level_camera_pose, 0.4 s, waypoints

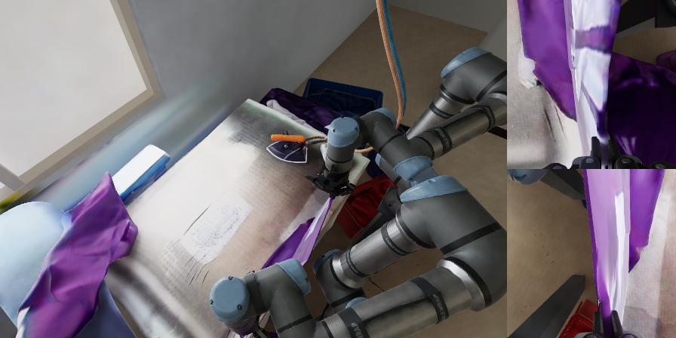R 272 821 450, 13 99 -8, -82 16 56, 9. L -14 853 55, 12 99 -9, 76 -15 -64, 9. Camera 1103, -1 83 56, 100 1 0
R568705362513599492418516556009 L496713264512599491576485436009

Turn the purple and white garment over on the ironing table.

R548698377519597487421523557000 L476706279515598490576482438000
